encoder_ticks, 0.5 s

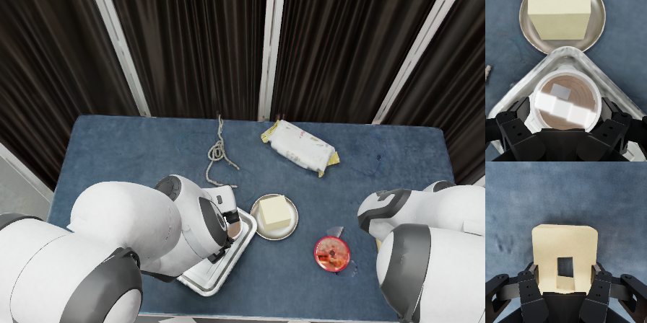R joints 2 19 -19 -148 21 164 2, 406 -406 20, 0 -1 -100, -99 -11 0, 54. L joints 8 15 -33 -149 -55 171 59, 418 62 53, 10 -33 -94, -96 -28 -1, 85. Camera 68 -2 1124, 45 2 -89, 5 -100 0
2070,2259,1836,366,2289,3919,2074,54,2142,2222,1672,352,1428,3998,2721,85

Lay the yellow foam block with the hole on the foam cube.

2177,2139,1759,333,2150,3841,2239,14,2150,2075,1751,280,1605,3898,2554,85
